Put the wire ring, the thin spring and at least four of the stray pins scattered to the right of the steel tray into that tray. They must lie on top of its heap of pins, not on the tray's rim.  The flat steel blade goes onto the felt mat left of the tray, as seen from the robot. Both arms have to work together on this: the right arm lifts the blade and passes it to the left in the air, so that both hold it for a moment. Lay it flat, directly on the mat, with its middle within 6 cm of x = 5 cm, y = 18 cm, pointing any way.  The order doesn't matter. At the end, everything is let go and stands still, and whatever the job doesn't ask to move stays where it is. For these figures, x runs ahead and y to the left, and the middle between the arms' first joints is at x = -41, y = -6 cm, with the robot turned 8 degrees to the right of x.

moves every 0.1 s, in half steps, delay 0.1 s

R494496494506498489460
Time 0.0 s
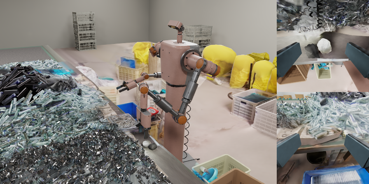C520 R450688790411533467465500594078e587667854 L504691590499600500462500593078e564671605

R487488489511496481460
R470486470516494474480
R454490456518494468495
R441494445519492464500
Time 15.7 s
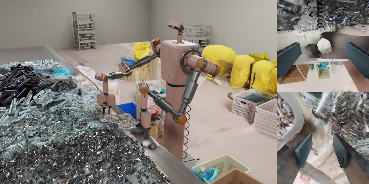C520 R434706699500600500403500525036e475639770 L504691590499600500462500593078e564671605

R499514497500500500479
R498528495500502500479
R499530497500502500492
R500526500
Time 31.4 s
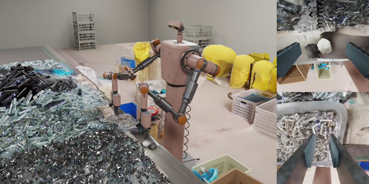C520 R453699688503600491459510591022e482646767 L504691590499600500462500593078e564671605

R440504614506444506500
R439510616506440506500
R442518609507446505500
R447524600507450505500e484518569
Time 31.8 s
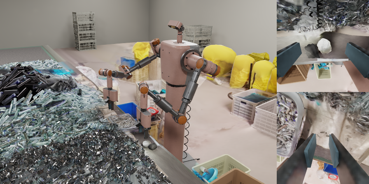C520 R441700710502600496423504564022e474649783 L504691590499600500462500593078e564671605

R460524575507460505500e498520548
R476524549503470503500
R489520526501484503500
R495516513
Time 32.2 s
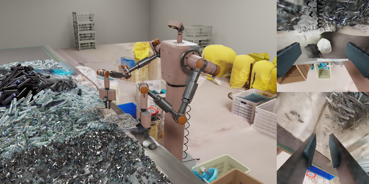C520 R434705724500600500408500540022e472652793 L504691590499600500462500593078e564671605

R498510506
Re506506494
Re506504494
hold
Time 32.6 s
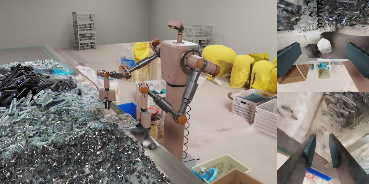C520 R433706725499600500408499539022e473653794 L504691590499600500462500593078e564671605

hold
hold
R501514498500502500500
R501528496500504500500
R501530498
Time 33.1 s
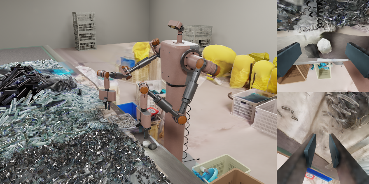C520 R433708725499600499408500540022e473654794 L504691590499600500462500593078e564671605

R500526500
R500518500
R502512501e513512492
R502506501e512510491
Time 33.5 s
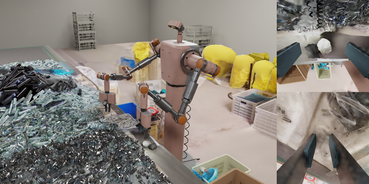C520 R433712725499600500409499541022e475655794 L504691590499600500462500593078e564671605

hold
hold
hold
R500500500500500500478
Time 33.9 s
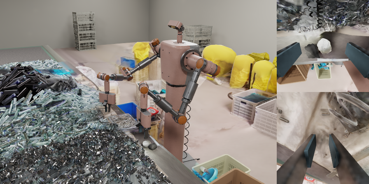C520 R433713725499600500409499541022e476656793 L504691590499600500462500593078e564671605

R500500500500500500478
hold
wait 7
R501482498
R501464496498504499498
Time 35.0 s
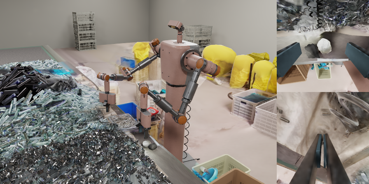C520 R433713725499600500409499541003e476656792 L504691590499600500462500593078e564671605

R518448468496508499497
R533438438494510498497
R549450411492512497498
R558466398492514497498
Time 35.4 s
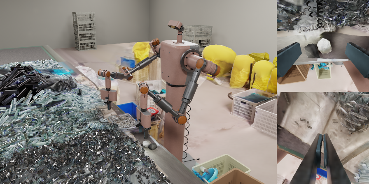C520 R439703716501600497412502547003e476653786 L504691590499600500462500593078e564671605

R562482393492514497498e540490419
R563492391492514497498e544490420
R558502398492514497498
R555512407494512498498
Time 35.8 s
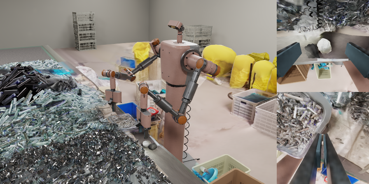C520 R449699697502600492417506556003e482651773 L504691590499600500462500593078e564671605

R541518434494510498498
R526518456494508498498
R512518479
R507516492
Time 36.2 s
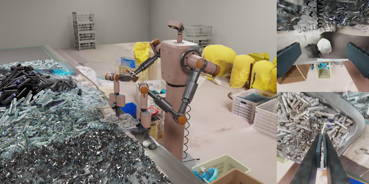C520 R458703683502599488422510562003e488650764 L504691590499600500462500593078e564671605

R503510497
hold
hold
hold
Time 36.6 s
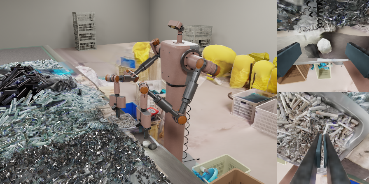C520 R458704682503599487423510563003e489650764 L504691590499600500462500593078e564671605

R495486507502502501540
R491474512502504501540
R470474542502510501525
R447478570503516499500
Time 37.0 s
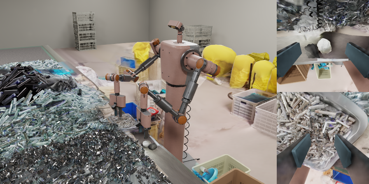C520 R457702684502599488424509564043e488650765 L504691590499600500462500593078e564671605

R430488594504524499500
R423494606506528500500
R421500612506530500500
R420504609506532500500
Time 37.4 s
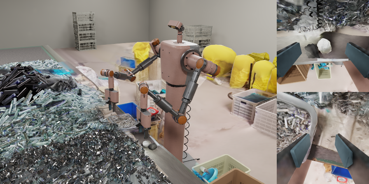C520 R443699703501600492436507577044e481652776 L504691590499600500462500593078e564671605

R419508611506532500500
R422510610507530498500
R423516608507528498500
R427520601506526500500
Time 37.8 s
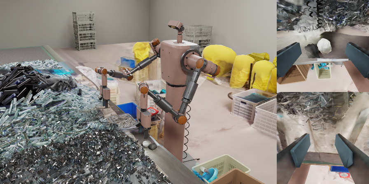C520 R427701725500600496455503589044e476653788 L504691590499600500462500593078e564671605

R447522576504520501500
R463520555502514501500
R481518529503506499500
R490516516e505506498
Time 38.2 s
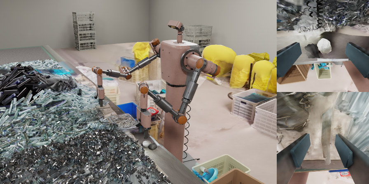C520 R417705740499600500467500594044e473653795 L504691590499600500462500593078e564671605

R496510505e508506495
hold
hold
hold
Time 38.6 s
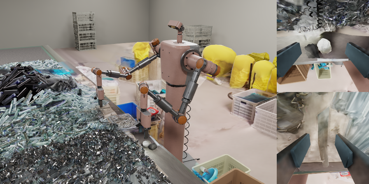C520 R416707741500600500467500594044e474654795 L504691590499600500462500593078e564671605

hold
R497514501500500500494
R497528501500502500494
R500528500
R500524500
R500518500
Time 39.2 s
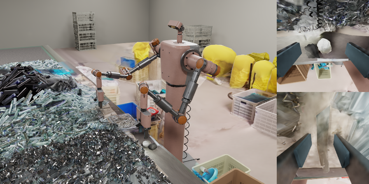C520 R415711741500600500468500595039e474655795 L504691590499600500462500593078e564671605

R502512501
R500506500
hold
hold
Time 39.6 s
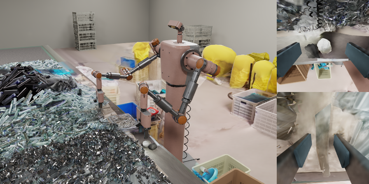C520 R415713741500600500468500595039e475655795 L504691590499600500462500593078e564671605

hold
hold
R500500500500500500461
R500500500500500500461
R500500500500500500474
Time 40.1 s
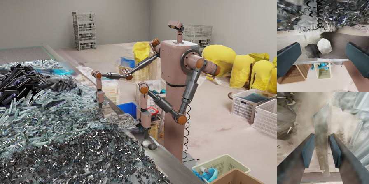C520 R415713741500600500468500595026e475655795 L504691590499600500462500593078e564671605

R500498500498500499474
R500498500498500499474
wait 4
R506486502 L496494511500488500464
R511470504 L491490524500476500464
R529444498 L481484553502466501483
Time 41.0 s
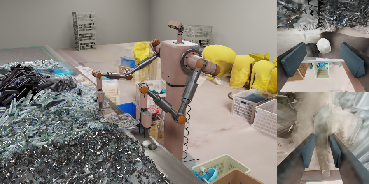C520 R416712741500600500468500595026e475656795 L504691591499600500456500590053e562671608

R542426490 L472480571502460501500
R559436460500508500490 L464478593502454501500
R571452434498516499490 L460476605499450502500
R579464416495530496490 L459476615501448503500e462486576
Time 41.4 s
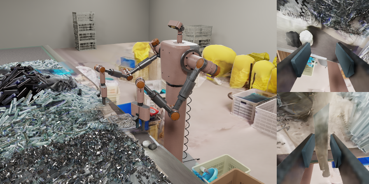C520 R426699736500600500473500596026e477656792 L498687606499600499428500570043e555670622

R578474413495546492490e544506425 L459478615502444501500e465482566
R579480412493556489490e549504424 L460480611502444501500
R580484408493564489490 L457480614502444501500
R578488407494570487490 L459482615502444501500e471476504
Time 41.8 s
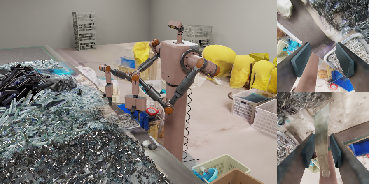C520 R442694719505600495511504599026e485657778 L490683629499600500405499531043e547666637

R576488406492574487490 L461484609500448500500e468474484
R576490406492574487490e552504451 L461488607500454500500
R576492406492574487490e545504463 L459490607500456500500
R569496414491568488490 L465494590500462500500e462462486
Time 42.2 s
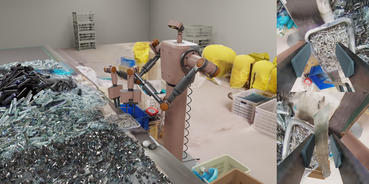C520 R457692700509599487565504576026e496657766 L481680652499600500401499489043e541660637

R561498424493564491490 L474498567497468501500e468466484
R543498445495556492490 L484502545497478501500
R527498465495548492490 L488506532500488500500
R518500479496532494490 L493508521500494500500e490488486
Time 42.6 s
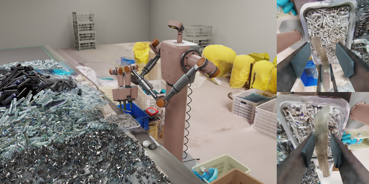C520 R468691687508597479591502542026e500658764 L477680665499600499405499469043e536655636

R512500485499516497490e490502511 L495508509e491490478
R505500493500508500490e486500510 L498504499
L498502499
hold
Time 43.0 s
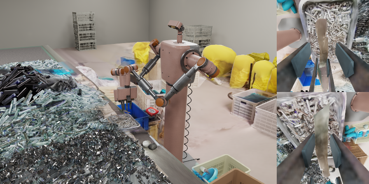C520 R471692684507597476597499525026e499659765 L476681668499600499406499466043e534654634

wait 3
L501514496499496502500
L502528494499492504500
L502530494499494502500
L501526498
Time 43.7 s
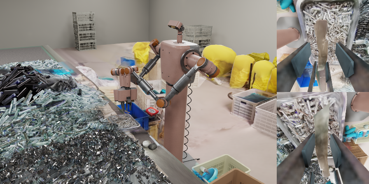C520 R471692684507597476597499525026e499659765 L476684667497600499407497463043e536655633

L500518500e500500481
L502514501e499496480
L501506498
hold
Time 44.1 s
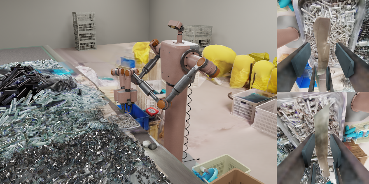C520 R471692684507597476597499525026e499659765 L476688667497600499407497463043e537656630

hold
hold
L500500500500500500460
L500500500500500500460
L500500500500500500476
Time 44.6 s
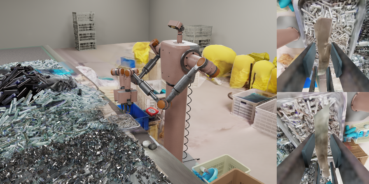C520 R470692684507597476597499525026e499659765 L476688667497600499407497463025e537656630

L500500500500500500476
L500500500500500500476
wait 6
R503500499500500500520
R500500500500500500520
R500500500500502500512
hold
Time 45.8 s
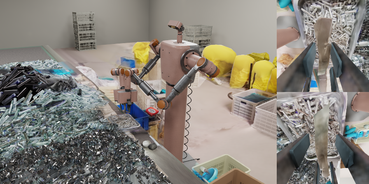C520 R470692684507597475597500525045e499659765 L476688667497600499407497463025e537656630

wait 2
R498484506
R497470509
R484464532 L511502483
R472464554e450496544 L520504467
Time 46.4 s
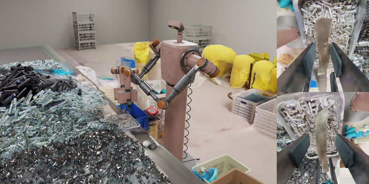C520 R470688685507597475597500525045e497659766 L476688666497600499407497463025e538657629

R464476566e443500558 L542512437504496501490
R460488569 L559518413508492503490
R470494553 L567522397510490502490
R479498539 L570524394512490502490
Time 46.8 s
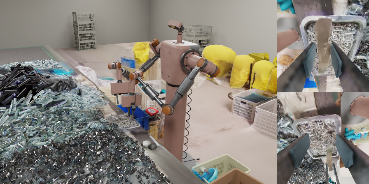C520 R464683697506597475597500525045e489659775 L483690655496600501408497460025e544662621

R486500527 L571528392511488504490e598554452
R489500517e480498525 L571530392511486504490e602552465
R495500509e480494520 L570534394514484503490
R498502506 L572540394512488502490
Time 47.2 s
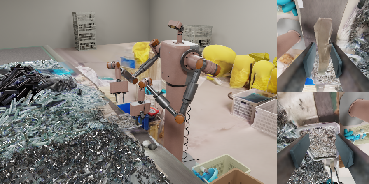C520 R461683703507597475597499524045e487660780 L499695631492599511412498452025e566673609

L556554416510490502490
L544568437508490501490e590526492
L524560468504494499490e558520510
Re486494510 L510548491
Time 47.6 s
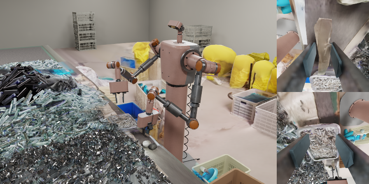C520 R461683704507597476597500525045e485659781 L509706615489598517415500447025e584678602

Re485492512 L504532501
L504522501
L502512501
L503504499
